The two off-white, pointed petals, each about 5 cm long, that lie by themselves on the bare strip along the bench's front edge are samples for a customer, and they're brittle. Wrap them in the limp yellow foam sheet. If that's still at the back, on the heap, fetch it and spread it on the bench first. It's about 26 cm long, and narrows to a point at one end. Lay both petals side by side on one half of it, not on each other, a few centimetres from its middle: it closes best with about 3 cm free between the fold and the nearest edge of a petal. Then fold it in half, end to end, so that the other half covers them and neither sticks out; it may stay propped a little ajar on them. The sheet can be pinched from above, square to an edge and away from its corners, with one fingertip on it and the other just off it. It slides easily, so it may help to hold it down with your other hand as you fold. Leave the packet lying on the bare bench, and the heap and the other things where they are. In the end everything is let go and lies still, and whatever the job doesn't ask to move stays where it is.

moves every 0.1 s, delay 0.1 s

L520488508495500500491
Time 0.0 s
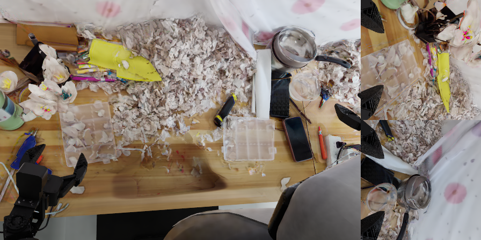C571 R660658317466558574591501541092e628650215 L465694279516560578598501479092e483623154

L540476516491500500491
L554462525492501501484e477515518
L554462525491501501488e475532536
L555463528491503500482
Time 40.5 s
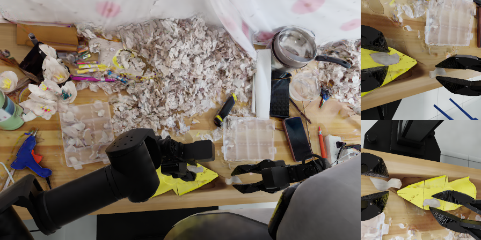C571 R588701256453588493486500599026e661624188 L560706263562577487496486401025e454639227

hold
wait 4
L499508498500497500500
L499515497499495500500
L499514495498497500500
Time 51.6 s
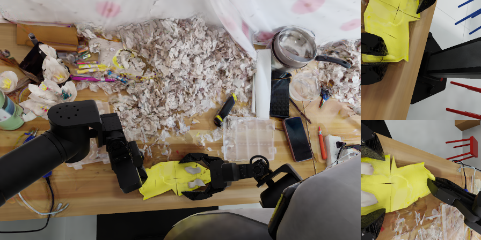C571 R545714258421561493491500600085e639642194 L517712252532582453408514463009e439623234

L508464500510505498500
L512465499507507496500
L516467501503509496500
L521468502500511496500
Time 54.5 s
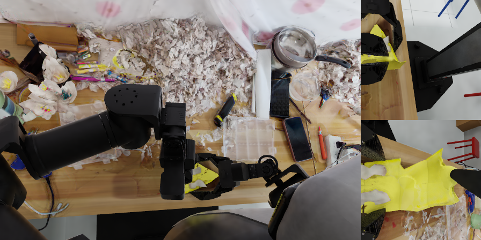C571 R556714258422562493491500600085e644639193 L543684252523587456404528504009e451626250

R530499506
R516499510
R504499513
R496496514
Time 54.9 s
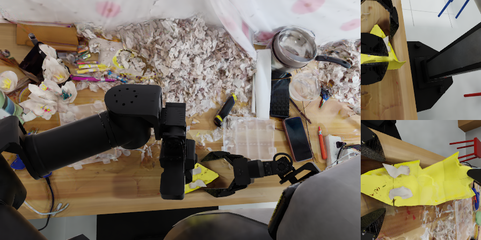C571 R565715261422562493491500600085e648637195 L543684252523587456404528504009e451626250

R494495511
R493495507
R493496505
R500487499
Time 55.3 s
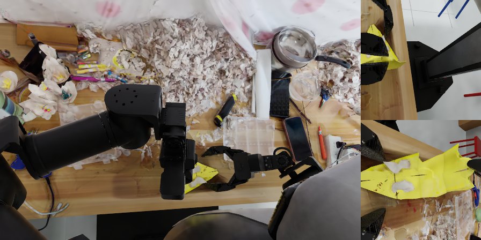C571 R565714264422563493491500600085e649638196 L543684252523587456404528504009e451626250

R505478495
R522470495
R534465498
R543466500
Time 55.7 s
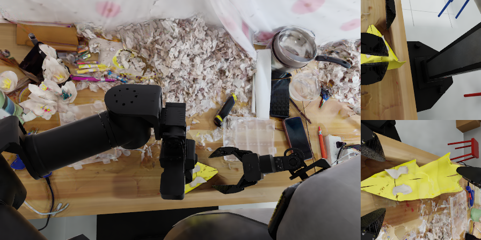C571 R574705262422562493491501600085e654632193 L543684252523587456404528504009e451626250

R544468500
R544474499e513480487
R543478499e509483488
R534483500
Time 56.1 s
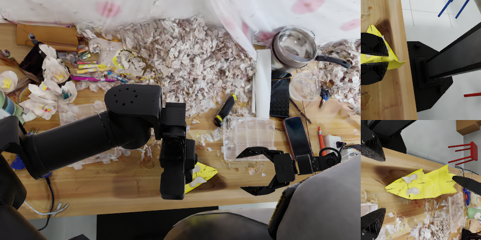C571 R590695261422562492491500600085e661624189 L543684252523587456404528504009e451626250

R529487500
R517491500
R510494501
R502495500
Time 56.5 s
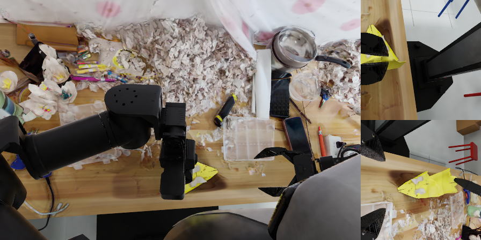C571 R600691260422562493491500600085e663620187 L543684252523587456404528504009e451626250

R499496501
R497497501
R497497501
R497497501
R497497501
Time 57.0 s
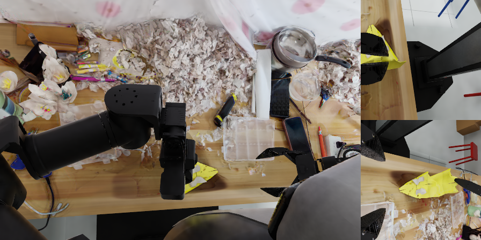C571 R601691260422562493491501600085e663619187 L543684252523587456404528504009e451626250

R497498501
R498499500
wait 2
R485509499500496500490
R472518498500491500490
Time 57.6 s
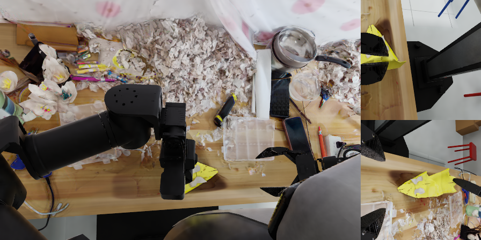C571 R600691260421561492490500600084e663620188 L543684252523587456404528504009e451626250

R466523499500489500468
R466523500500490500473
R466523499500490500464
R466523498500490500477
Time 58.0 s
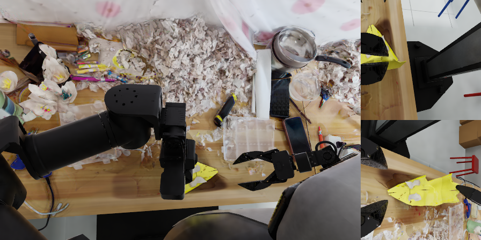C571 R587700260423561482477500597054e661628196 L543684252523587456404528504009e451626250

R471520497501493500484
R476517496501496500493
R482514496
R486511497
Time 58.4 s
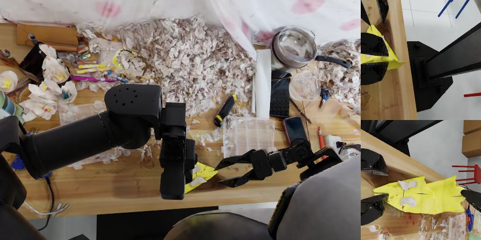C571 R576707259425562475468500595034e656634202 L543684252523587456404528504009e451626250

R492507498
R495505498
R498503500
hold
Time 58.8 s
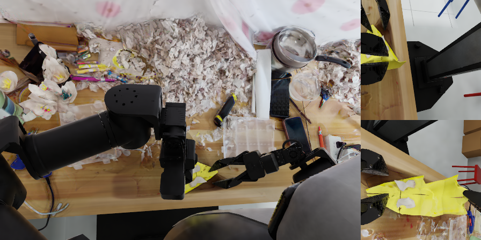C571 R573710258425561475468500595034e654636202 L543684252523587456404528504009e451626250

hold
hold
hold
hold
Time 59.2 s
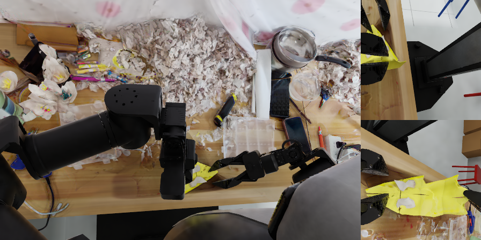C571 R573710258425562475468500595034e653636203 L543684252523587456404528504009e451626250

hold
hold
hold
hold
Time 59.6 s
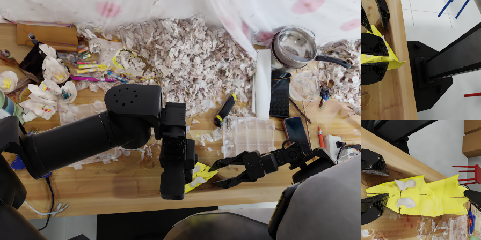C571 R573710258425562475468500595034e653637202 L543684252523587456404528504009e451626250

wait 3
R493502497
R487505495
R482503493
R482500494
R484499494
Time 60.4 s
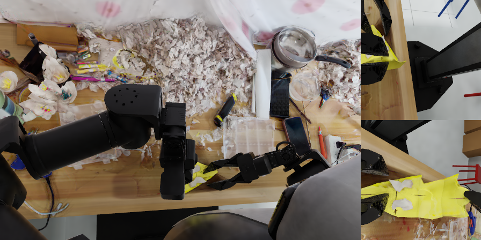C571 R567712256425562476468500595034e651638202 L543684252523587456404528504009e451626250

R486499494
R491499496
R494499497
R497500498499500500489
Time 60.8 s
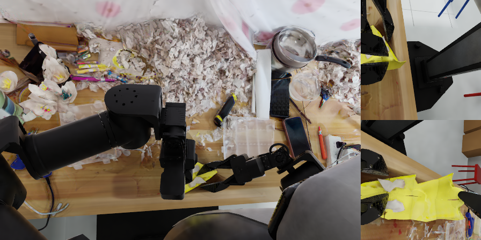C571 R563711255425562475468499595034e649639201 L543684252523587456404528504009e451626250

R498500498499500500490
R500500499500500500492
hold
hold
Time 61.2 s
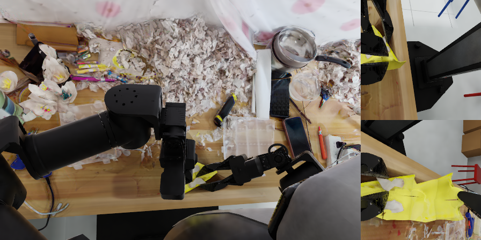C571 R563712255425562475468500595025e649639201 L543684252523587456404528504009e451626250

hold
hold
hold
hold
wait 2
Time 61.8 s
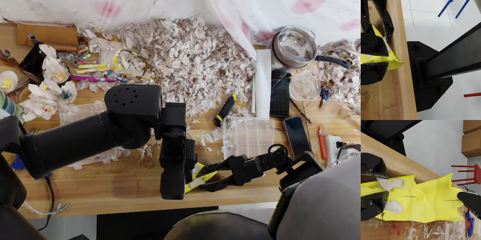C571 R563712254425562475468500595025e649639201 L543684252523587456404528504009e451626250

hold
hold
hold
hold
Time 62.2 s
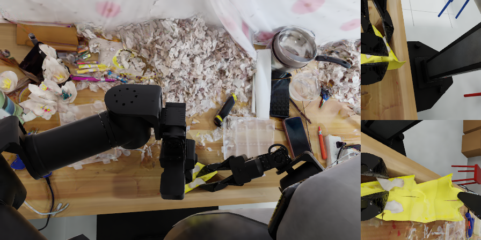C571 R563712254425562475468500595025e649639201 L543684252523587456404528504009e451626250

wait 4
R497496500500499500500
R495493499500497500500
R493497499500495500500
R493502499500494500500
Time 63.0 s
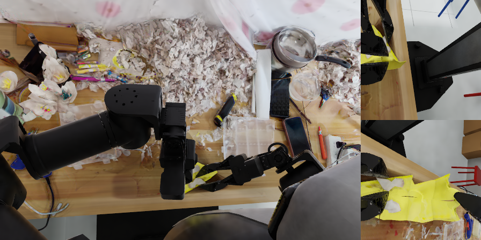C571 R562710254426562474466500594025e649639201 L543684252523587456404528504009e451626250

R495503499500496500500
R497502500
R498501498499500500505
R498500498499500500505
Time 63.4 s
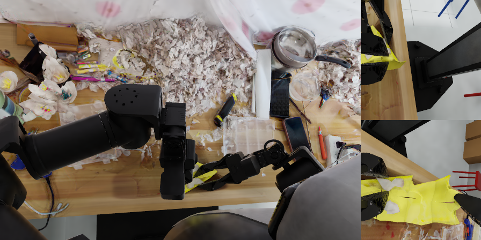C571 R561711254427562471462500593026e648640204 L543684252523587456404528504009e451626250

R498500498
R498500498
R498500498
hold
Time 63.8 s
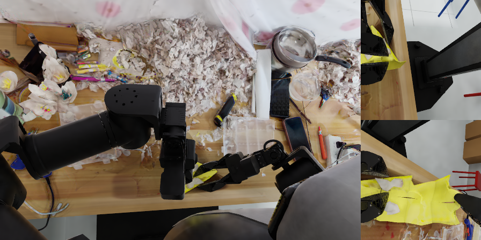C571 R560711254427562470462500593029e648640204 L543684252523587456404528504009e451626250

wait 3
R507490503
R513479505
R529472514
R541470518
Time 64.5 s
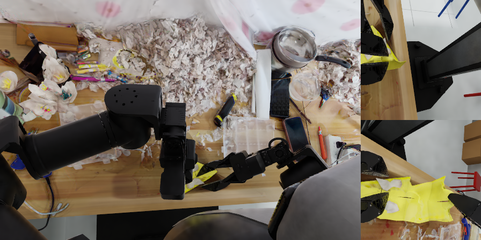C571 R565704255427561469462501592029e652638204 L543684252523587456404528504009e451626250

R551473519
R554475516
R555480512
R555484509
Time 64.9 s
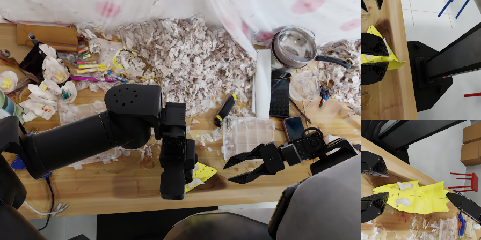C571 R583695260427561470462500592029e660631204 L543684252523587456404528504009e451626250

R547488506
R539490505
R526493504e516482505
R517495503e515483506
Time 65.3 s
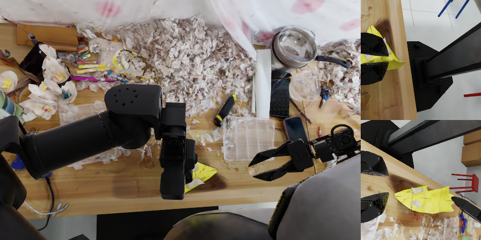C571 R601689263427562470462500593029e667624204 L543684252523587456404528504009e451626250

R508498500
R503499500
hold
hold
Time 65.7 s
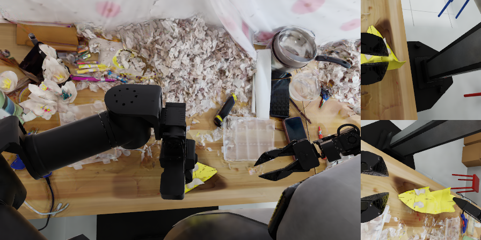C571 R603689262428562470462500592029e669621205 L543684252523587456404528504009e451626250

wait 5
R478510496500501500505
R456520491500503500505
R442523486500502502500
R442522487500502502500
R442522488500503501500
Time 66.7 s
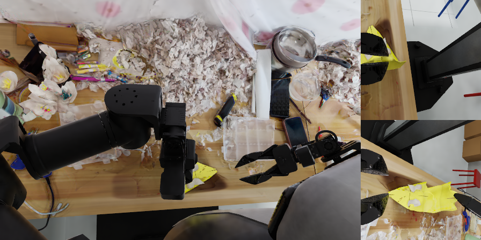C571 R585699260426562474467500594034e663628203 L543684252523587456404528504009e451626250

R443522487
R454517488
R465513490e478516495
R475513492e481513495
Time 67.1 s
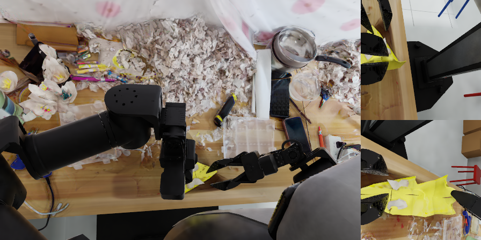C571 R567706256426562475468500595034e654636202 L543684252523587456404528504009e451626250

R477512492
R485510495
R490507497
R495505499
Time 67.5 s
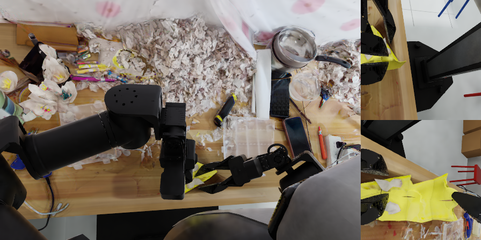C571 R561710254426562475468500595034e649639201 L543684252523587456404528504009e451626250

R496503500
R498501500500501500489
R498500500500501500489
R498500500500500500491
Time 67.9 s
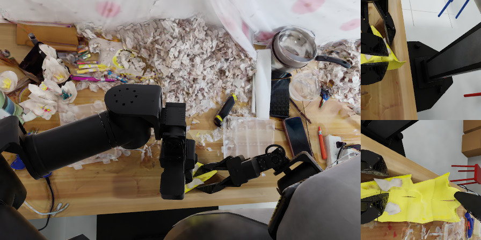C571 R560711253425562475469500595026e649639201 L543684252523587456404528504009e451626250

hold
hold
hold
hold
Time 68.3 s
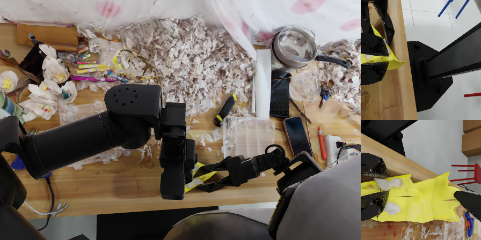C571 R560711254425562475469500595025e648639201 L543684252523587456404528504009e451626250

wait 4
R501496500
R501493500
R500494502500497500500
R499497504500493500500
R498499505501494501500
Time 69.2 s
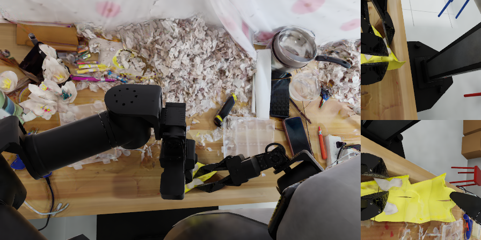C571 R560709254427562471464501593025e648640202 L543684252523587456404528504009e451626250

R499499504501496501500
R500500501
hold
hold
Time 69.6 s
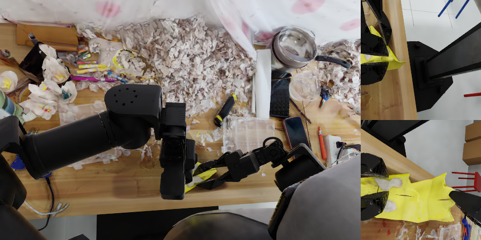C571 R559709255428562470461499592025e648641206 L543684252523587456404528504009e451626250

hold
hold
hold
hold
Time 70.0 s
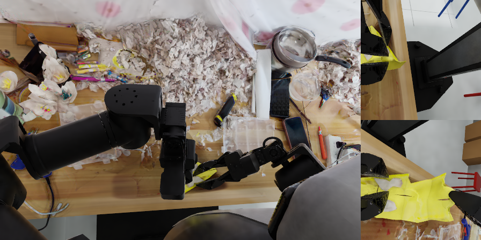C571 R559709255427562470461499592025e648641206 L543684252523587456404528504009e451626250

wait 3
R500503501
R500505502
R499505502
R498503501
R499501501500500500506
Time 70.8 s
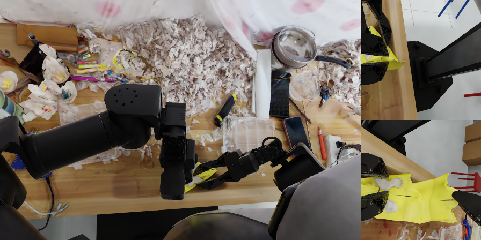C571 R559711255428562469460500592025e648641206 L543684252523587456404528504009e451626250

R499501501500500500506
R499500502500500500505
hold
hold
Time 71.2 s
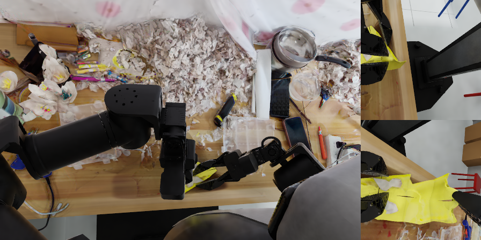C571 R559711255428561468460500592029e648641207 L543684252523587456404528504009e451626250

hold
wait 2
R504491502
R508482504
R527473511
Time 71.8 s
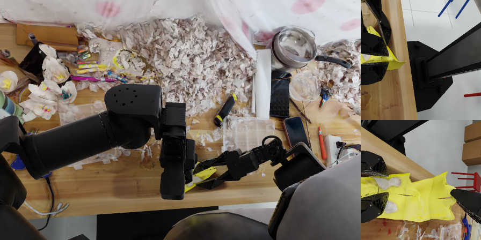C571 R560708257428562469461500592030e650640207 L543684252523587456404528504009e451626250

R542470517
R554472519
R555475514
R558480509
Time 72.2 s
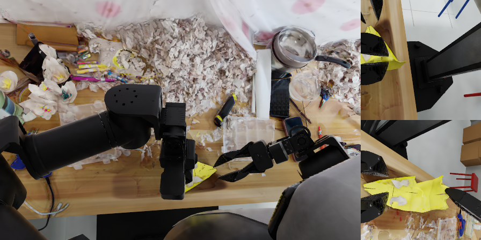C571 R579696262427561469460499592030e658633207 L543684252523587456404528504009e451626250

R558483505
R550487503
R542490502
R528493501e516481503
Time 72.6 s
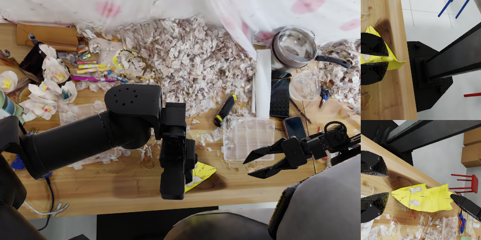C571 R597691264427561469460499592030e666626207 L543684252523587456404528504009e451626250

R518495500e515482505
R508498498
R503500498
hold
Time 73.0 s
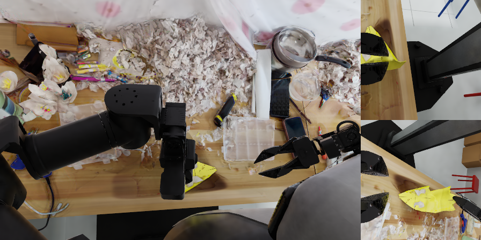C571 R603689264428562469461500592030e670621208 L543684252523587456404528504009e451626250

hold
R500499499
R500499499
R500499499
hold
L508500501499495504500
L516500502498491507500
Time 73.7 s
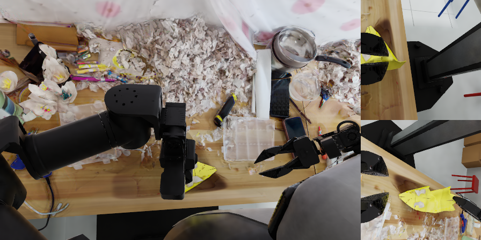C571 R603689264428562469461500592030e670621208 L544684253523587456404527502009e452626251

L522501501499493508500
L523503501499495509500e523502521
L526506502500498510500e530498529
L525510505501501512500
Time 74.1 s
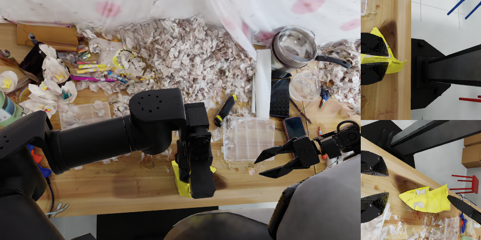C571 R603689264428562469460500592030e670621208 L553685254515589457401512491009e462629257

L524514504501501513500
L524515504501501513500
L521516503500502513500e543489528
L520516503500503512500e542483529
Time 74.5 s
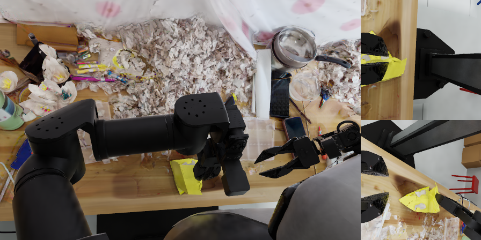C571 R603689264428562469460500592030e670621208 L562690255500591458400496492009e477629264

L514516506501505511500
L513515503500506510500
L510511502500503506520e527487513
L509508502500501502520e515485513
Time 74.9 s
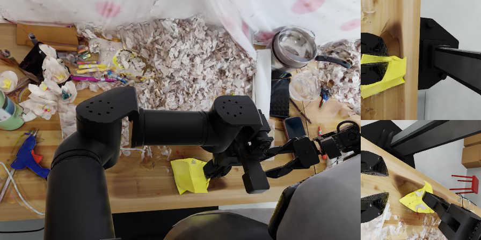C571 R603689264428562469460500592030e670621208 L569696256485590458402483498012e493625272

L504505505501501501522
L506502502500500500512
L504500500500500500506
Le502493505
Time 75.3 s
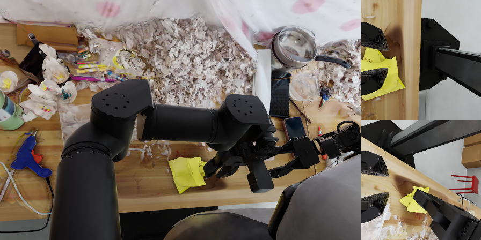C571 R603689264428562469460500592030e670621208 L571697257484590459402482499033e497622274

Le501493505
L499500502
hold
hold
